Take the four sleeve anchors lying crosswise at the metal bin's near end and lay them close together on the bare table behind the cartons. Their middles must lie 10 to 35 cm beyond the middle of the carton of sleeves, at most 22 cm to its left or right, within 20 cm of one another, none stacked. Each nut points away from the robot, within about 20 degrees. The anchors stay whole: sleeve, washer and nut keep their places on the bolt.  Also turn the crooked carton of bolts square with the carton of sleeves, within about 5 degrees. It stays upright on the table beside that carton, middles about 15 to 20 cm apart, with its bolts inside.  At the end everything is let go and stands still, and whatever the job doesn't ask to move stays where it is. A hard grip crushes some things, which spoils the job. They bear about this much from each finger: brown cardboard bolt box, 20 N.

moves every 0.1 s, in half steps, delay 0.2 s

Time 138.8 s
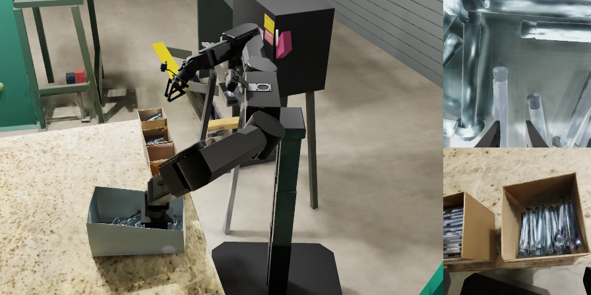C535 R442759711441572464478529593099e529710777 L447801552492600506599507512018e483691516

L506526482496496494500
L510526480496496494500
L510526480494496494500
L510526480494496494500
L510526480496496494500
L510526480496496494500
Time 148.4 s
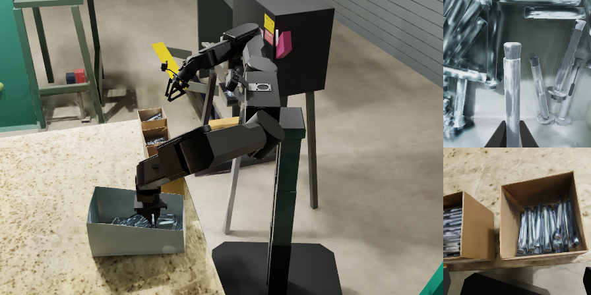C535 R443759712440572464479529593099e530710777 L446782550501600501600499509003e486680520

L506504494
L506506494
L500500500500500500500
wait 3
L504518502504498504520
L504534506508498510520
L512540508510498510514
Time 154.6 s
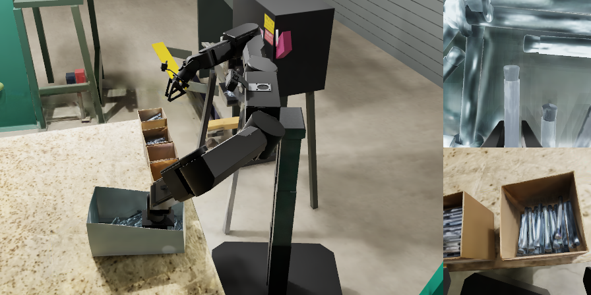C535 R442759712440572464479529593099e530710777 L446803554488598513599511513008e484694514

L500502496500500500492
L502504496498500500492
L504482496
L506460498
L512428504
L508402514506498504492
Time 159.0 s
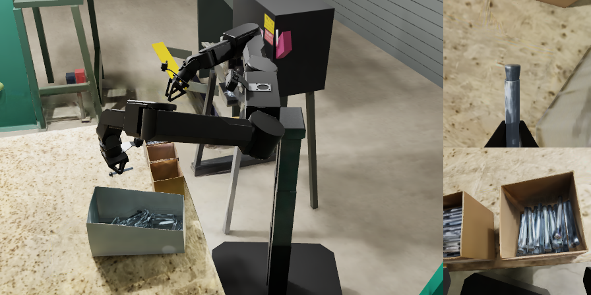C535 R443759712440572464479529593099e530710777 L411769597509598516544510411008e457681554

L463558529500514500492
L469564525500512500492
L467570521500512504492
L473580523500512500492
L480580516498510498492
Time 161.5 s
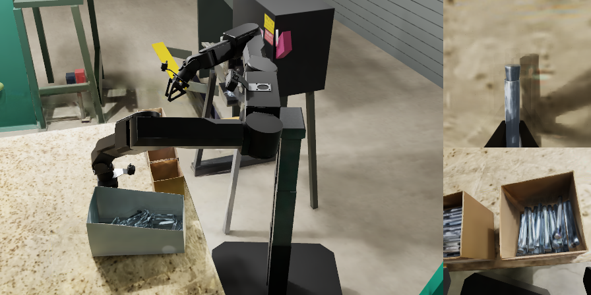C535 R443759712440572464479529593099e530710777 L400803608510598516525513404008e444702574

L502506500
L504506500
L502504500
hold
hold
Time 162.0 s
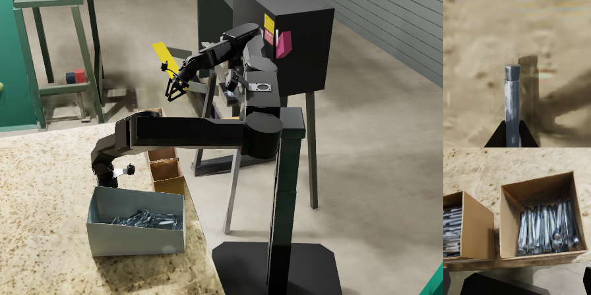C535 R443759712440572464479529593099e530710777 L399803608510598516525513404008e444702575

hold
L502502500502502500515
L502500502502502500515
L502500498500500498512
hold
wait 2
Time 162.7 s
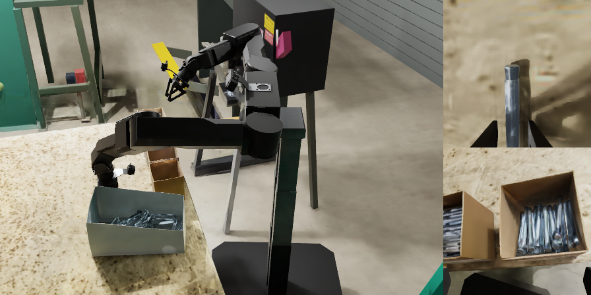C535 R443759712440572464479529593099e530710777 L400803608511598517524514404021e444701575

hold
L496476494
L494450490
L497412480498494502500
L499378474498490504500
L521372463500484500500
L543386459498478496500
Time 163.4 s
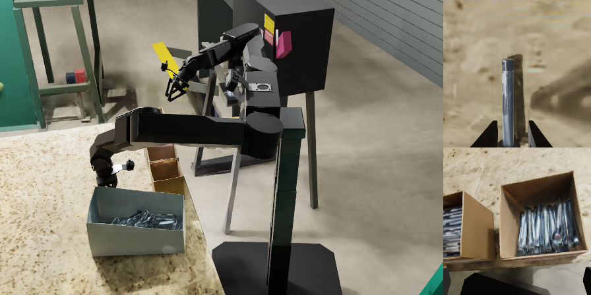C535 R443759712440572464479529593099e530710777 L400791605511598514527511404021e447694572

L557416458500474494500
L557432458502472496500
L553454461502468498500
L549464467504466500500
L549470471506466500500
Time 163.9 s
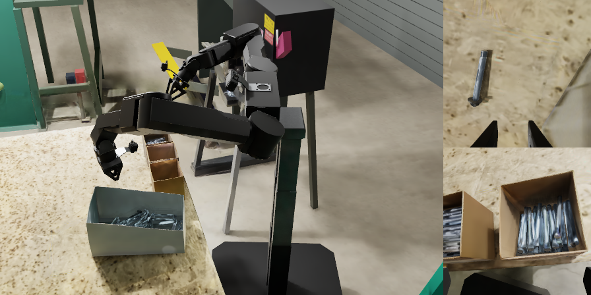C535 R443759712440572464479529593099e530710777 L410772593510599513554506416021e457678560

L549474465504464500500e544478439
L549478461504466502500e548478441
L551484453502466502500
L559492448502464498500
L561494448502462498500
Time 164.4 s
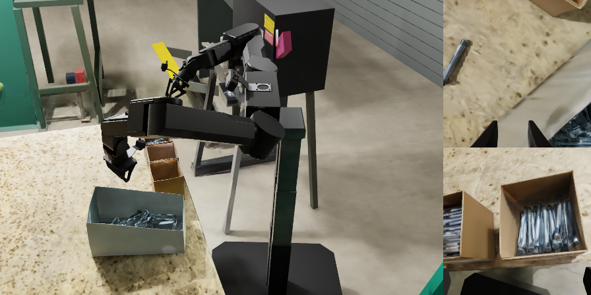C535 R443759712440572464479529593099e530710777 L420768584504598517578508438021e466674546

L559492452502464500500
L561492450502464500500
L563496454504464498500
L565496456504464498500
L561496460504462498500
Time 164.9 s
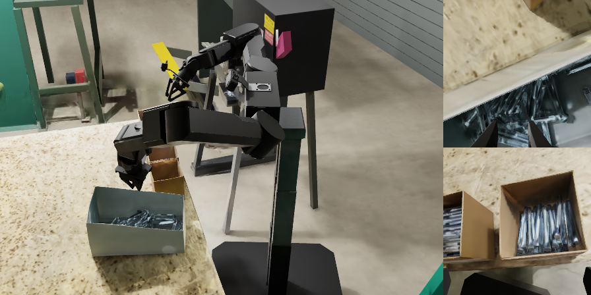C535 R443759712440572464479529593099e530710777 L432768571497599516595508469021e479670534

L559498462504464500500
L561502462504464496500
L569506462506464492500
L559526466506468490500
L553542475508468486500
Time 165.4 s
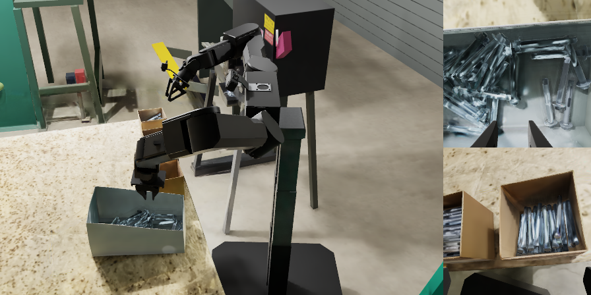C535 R443759712440572464479529593099e530710777 L445769559494599513600506504021e491670524

L538532487506480488500
L522540499506494494500
L512548508
L518558506
L516544508
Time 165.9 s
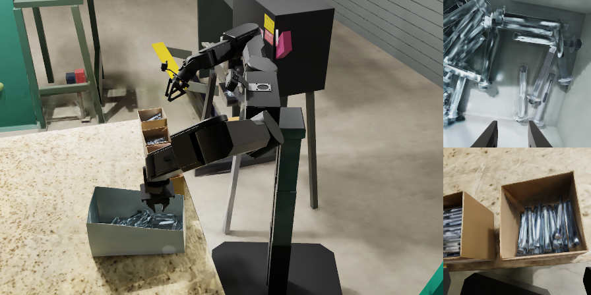C535 R443759712440572464479529593099e530710777 L450779554497599514598500520021e495674519

L510528510
L508522512
L506520512
L506518510
L506516510
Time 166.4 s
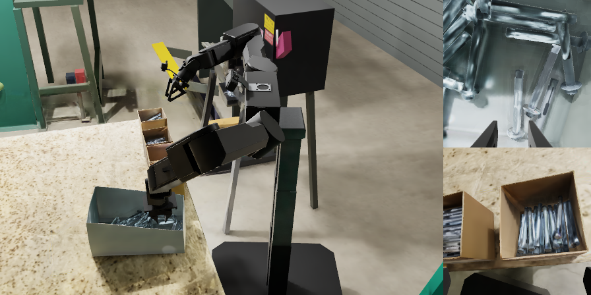C535 R443759712440572464479529593099e530710777 L452787553498599515598499520021e490679518

L504514508
L504514508
L504514508
L502510508
L502504506
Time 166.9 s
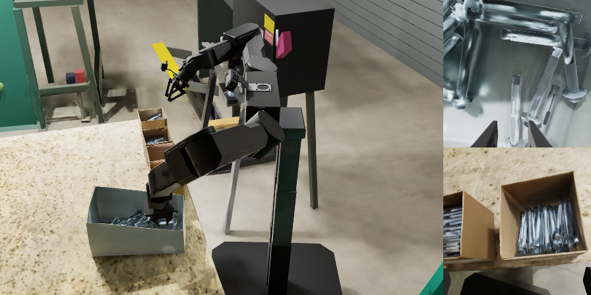C535 R443759712440572464479529593099e530710777 L452791554498599515598499520021e488681518

L500498506
L500498506
L500498506
L500498506
L500498504
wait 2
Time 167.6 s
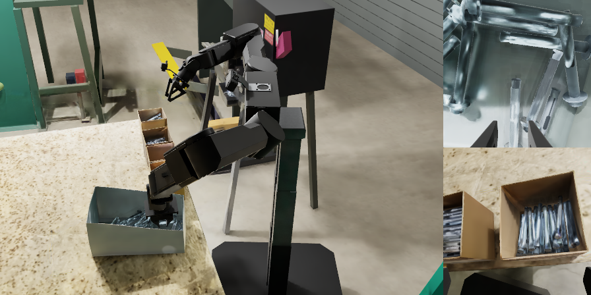C535 R443759712440572464479529593099e530710777 L452791554498599516598499520021e488682517

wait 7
L502518502
L502536502500502500500
L508532500
L506528498
L496526496
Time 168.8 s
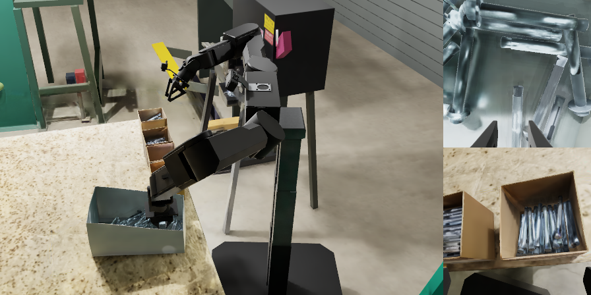C535 R443759712440572464479529593099e530710777 L453795555498599517598499519021e486684517

L500524496
L500522496
L492518494
L496522492
L494514490
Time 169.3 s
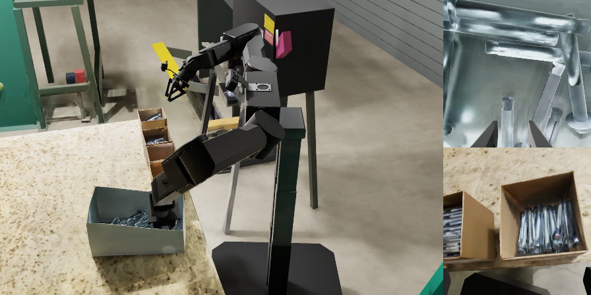C535 R443759712440572464479529593099e530710777 L454799556498598518598498518021e484687517

L492514492
L492518492
L494522492
L496518492
L492510492
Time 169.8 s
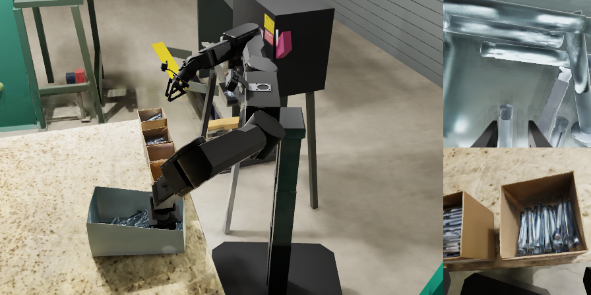C535 R443759712440572464479529593099e530710777 L454803556498598519598498519021e482689517

L492506492
L492506492
L492506492
L492506492
L494506492
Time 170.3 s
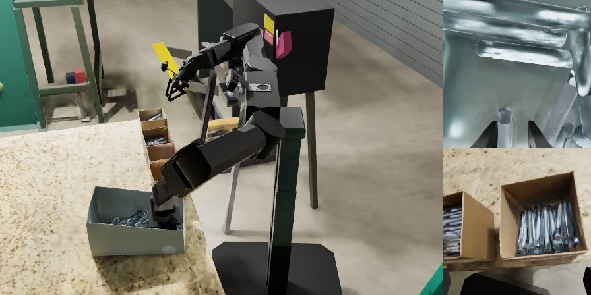C535 R443759712440572464479529593099e530710777 L454803556498598518598498519021e482690517

L494506492
L494506492
L494506492
L494506492
L494506492
L494506492
L494506492
L494502492498500502490
L496500492498500500490
L498502494498500500483
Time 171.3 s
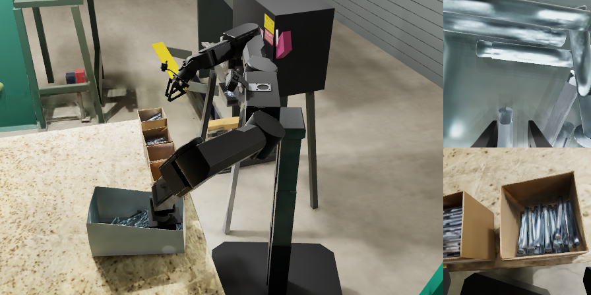C535 R442759712440572464479529593099e530710777 L453803556498598518598499518017e481690518

L498502496498500500488
L500480498498500500492
L500460498498500500492
L498426500502500500492
L496402506
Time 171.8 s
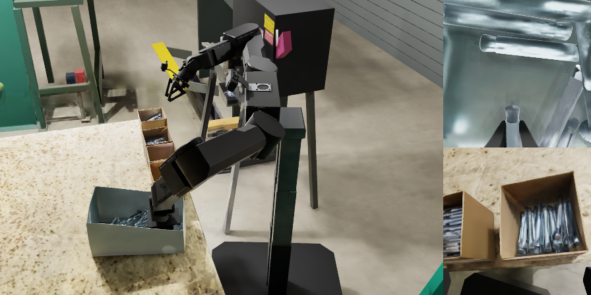C535 R443759712440572464479529593099e530710777 L453801554498599515599499517008e483688518

L498408506
L504424506
L510460504
L508484504
L512500504
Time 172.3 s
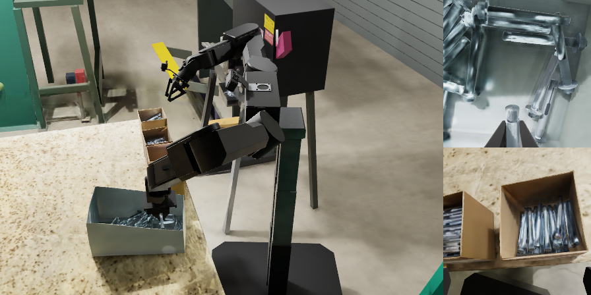C535 R443759712440572464479529593099e530710777 L451782554497599515599500516008e492678518

L510498506
L508498506
L508498506
L506498504
L504498502
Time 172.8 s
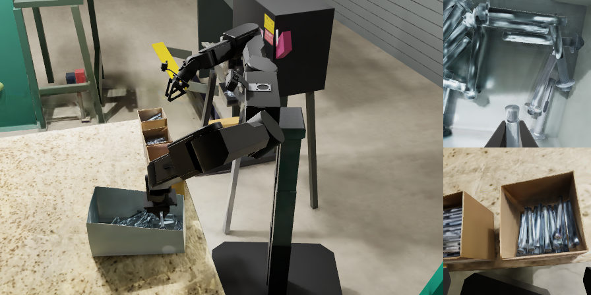C535 R443759712440572464479529593099e530710777 L452782554498599516599499517008e493677517

hold
hold
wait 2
L492480512498506504492
L483458522498514508492
L465436543498526512492
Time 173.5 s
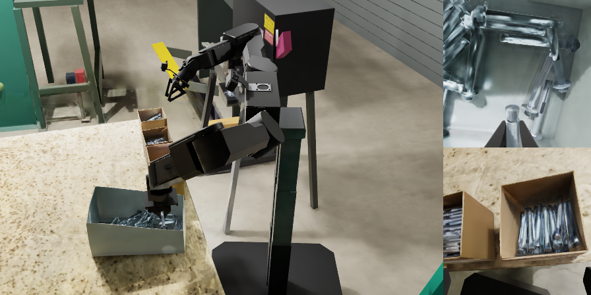C535 R443759712440572464479529593099e530710777 L453782555498599516599499517008e493676518

L447424557496534518492
L443442555494538514492
L447462547496540508492
L443482545496538506492
L441498547496536504492
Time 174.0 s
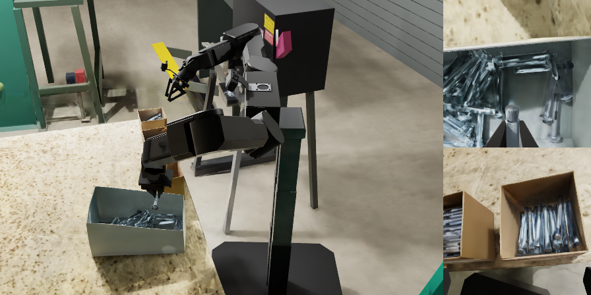C535 R443759712440572464479529593099e530710777 L446767568496598520599507489008e490669525

L443502553496538502492
L437500556496538502492
L437500558496536504492
L437502558496536504492
L441504561498538502492
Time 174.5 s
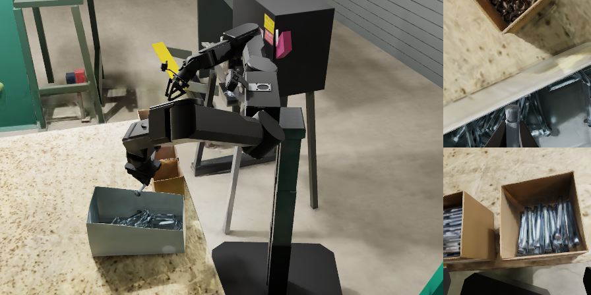C535 R443759712440572464479529593099e530710777 L435766580502598520590507456008e477669537

L438504564498538504492
L442506565500536504492
L444506565500536502492
L448512563500536502492
L450516563500536502492
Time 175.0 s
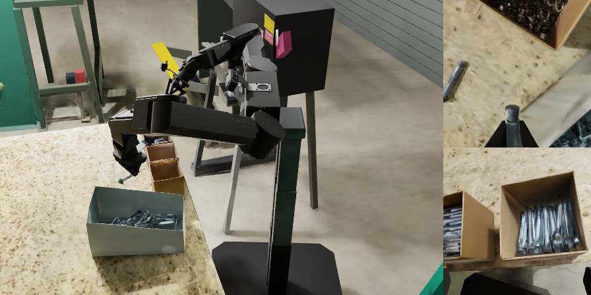C535 R443759712440572464479529593099e530710777 L424767593508598518569507428008e465673549

L455524557500538502492
L457528557500536500492
L461542557500530500492
L457554555500524502492
L465552543500518502492
